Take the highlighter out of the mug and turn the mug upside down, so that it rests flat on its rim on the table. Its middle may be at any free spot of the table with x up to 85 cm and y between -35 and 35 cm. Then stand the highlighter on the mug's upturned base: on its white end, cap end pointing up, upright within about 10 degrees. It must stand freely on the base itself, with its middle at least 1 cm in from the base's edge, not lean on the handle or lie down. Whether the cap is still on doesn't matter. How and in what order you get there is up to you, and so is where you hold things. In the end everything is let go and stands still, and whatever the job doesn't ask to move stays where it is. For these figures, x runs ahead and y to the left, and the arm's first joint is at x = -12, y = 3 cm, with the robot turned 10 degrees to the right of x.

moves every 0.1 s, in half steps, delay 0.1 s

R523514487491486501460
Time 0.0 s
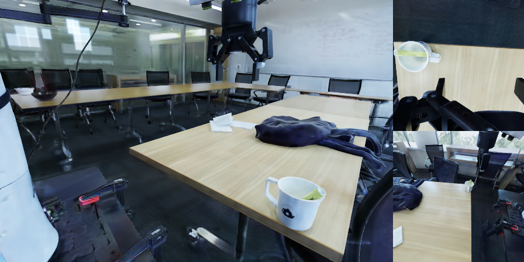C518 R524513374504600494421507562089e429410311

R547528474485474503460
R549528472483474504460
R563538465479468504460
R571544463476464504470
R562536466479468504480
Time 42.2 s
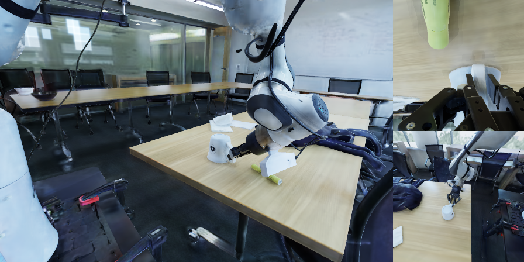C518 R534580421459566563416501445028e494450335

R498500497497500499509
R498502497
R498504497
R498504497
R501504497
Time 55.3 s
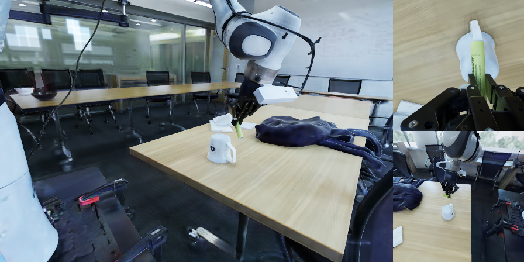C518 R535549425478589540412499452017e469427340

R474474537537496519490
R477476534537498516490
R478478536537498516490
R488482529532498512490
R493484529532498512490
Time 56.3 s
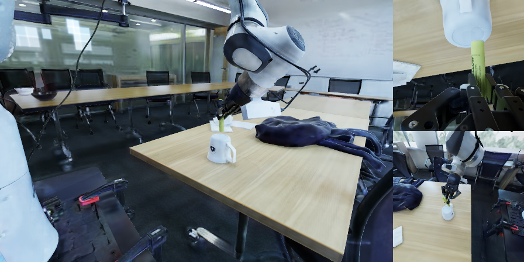C518 R523546432463568563413498451017e473428336

R515498516547500520490
R520496516542500516490
R528496513533502510490
R532490520524502503490
R530480528519502500490
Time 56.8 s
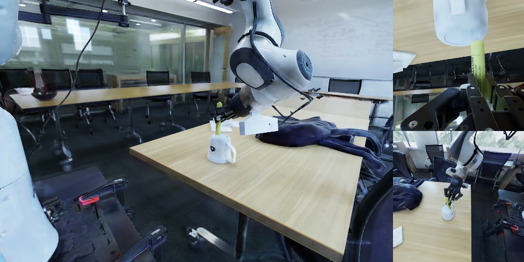C518 R521549431457555571413496451017e478431334

R529478529516502499490
R529478526516502499490
R528486517514502500490
R523494509510502501490
R514502503
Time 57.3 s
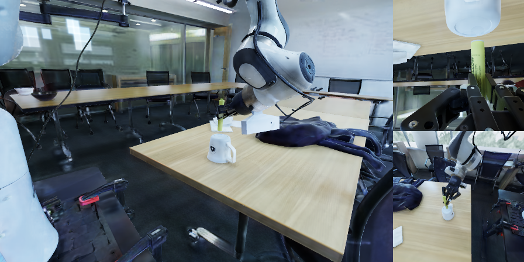C518 R524546434458551575413500451017e480432333

R504504502
R497502502
R494500502
R496498501
R498498497
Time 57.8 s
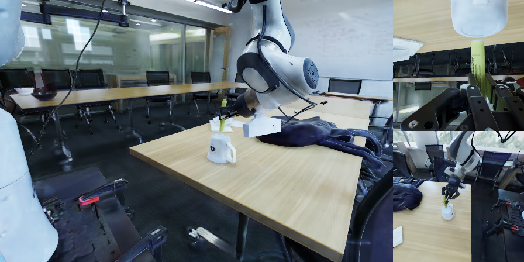C518 R525547435458549576413500451017e482434333

R499498496
R499498496
R499498496
R499498496
R499498496
R499498496
R498500497
R498500497
R496502498
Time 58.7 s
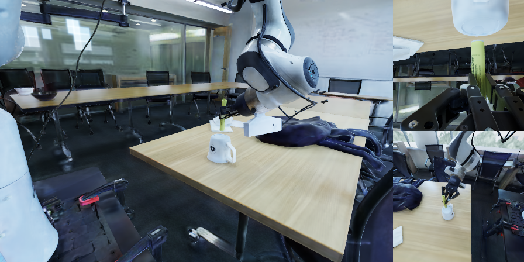C518 R525546435458549577413501451017e481434333

R496502498
R496504498
R496502498
hold
hold
hold
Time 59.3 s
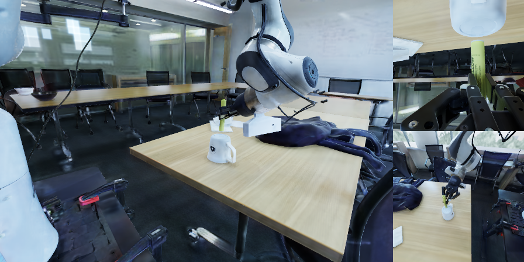C518 R525546435458549576413501451017e481433333

hold
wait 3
R501512502
R501520502
R501524502
R499528503
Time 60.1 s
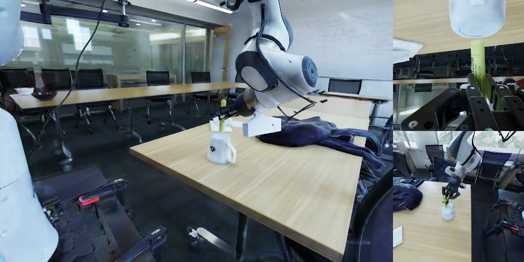C518 R525547434458550576412500452017e481433333

R503530505
R503526505
R504528507
R506528508
R506524508
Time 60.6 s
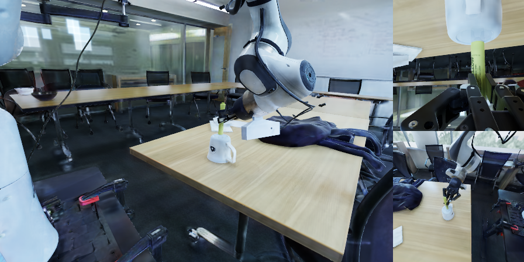C518 R524550434458551575412499452017e481434334

R507520510
R508514509505498497490
R508512509505498497490
R508510509505496497490
R508510509505496497490
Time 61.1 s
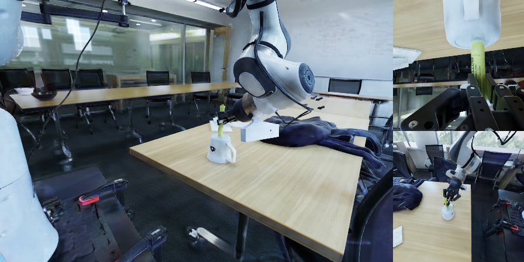C518 R524551434458551575412498452017e482435334

R508510509505498497490
R508508509
R506506506
R503506505
R501506502
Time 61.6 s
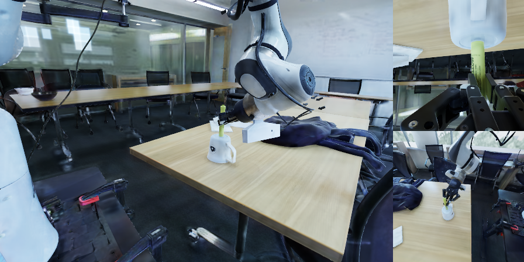C518 R525552434458550576413501451017e483435334

R501506502
R500506500
R500506500
R498506501501500502540
R498506501501500502540
R498506501501500502540
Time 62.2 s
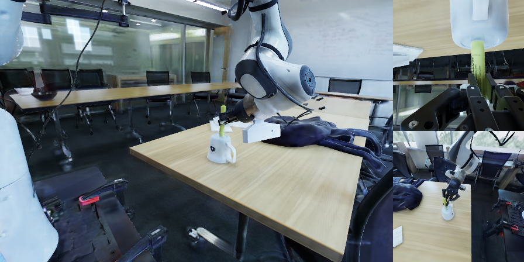C518 R525552435458550576413501452018e483436334

R497506499501500502540
R500500500501500502534
R503492501500500500525
R503488501500500500516
R502488499500500500507
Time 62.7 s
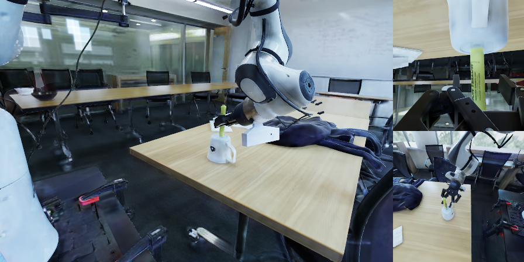C518 R525554435458549576413500451059e484437335

R498490497
R495492496
R495492496
R495492496
R495494496
R494494494
R492496496
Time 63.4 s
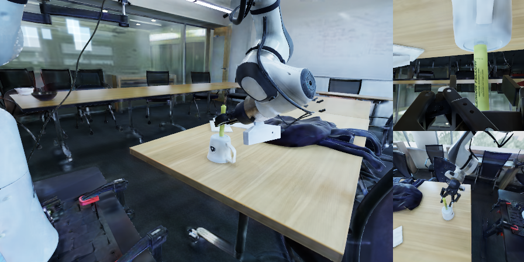C518 R525553435458549576413501451063e484437334

R507480471
R522462447
R537444425
R542434412
R540428411
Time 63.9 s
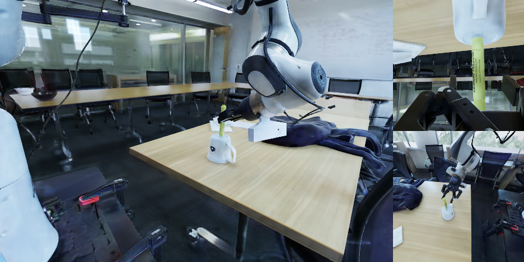C518 R529547430458548577412501452063e483434332

R534426417
R518450445
R505474468
R494496487
R491508497
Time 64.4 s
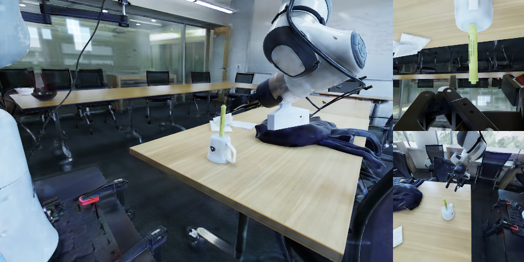C518 R535535418459548577412501452063e478429326

R493512497
R496510498
R500508500
R501506502
R502504503
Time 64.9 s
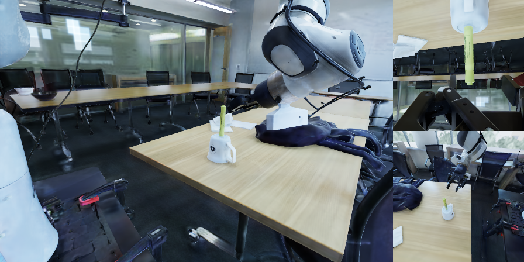C518 R534536417458549576413500451063e478428326

R504504502
R506502501
R506502501
R506502501
R506502501
R506502501
R506502501
R506502501
R506502501
R504502502
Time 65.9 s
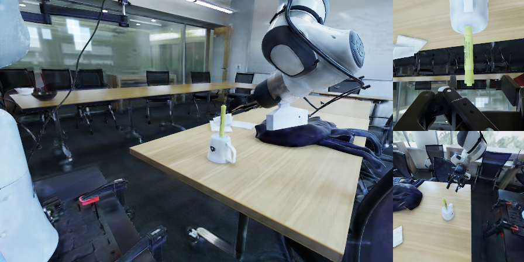C518 R534536417458549576413500451063e478428326

R502502503
hold
hold
hold
hold
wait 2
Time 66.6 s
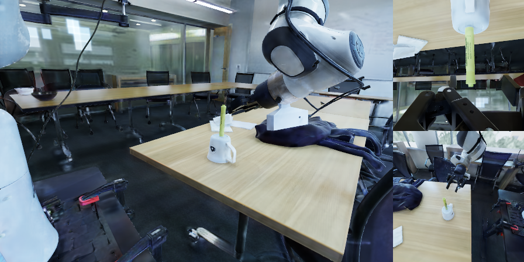C518 R534536418458549576413500451063e478429326

hold
hold
hold
hold
hold
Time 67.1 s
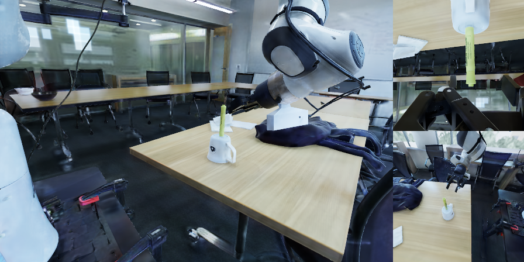C518 R534536418458549576413500451063e478429326

hold
hold
hold
hold
hold
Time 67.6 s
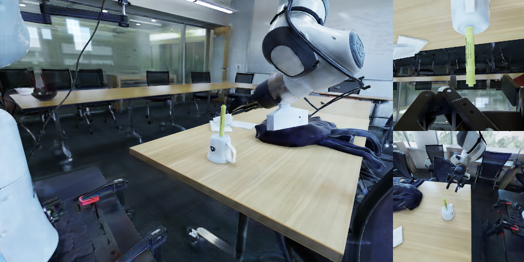C518 R534536418458549576413500451063e478429326

done
